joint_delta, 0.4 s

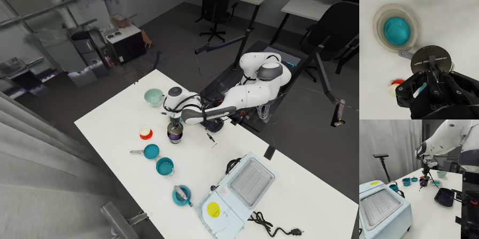R joints 40 71 -77 -96 74 106 -40, 645 -186 140, 4 -1 -100, 21 98 0, 12. Camera 970 154 990, -39 -36 -85, -67 74 -1

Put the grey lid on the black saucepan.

R480511506551486476531488
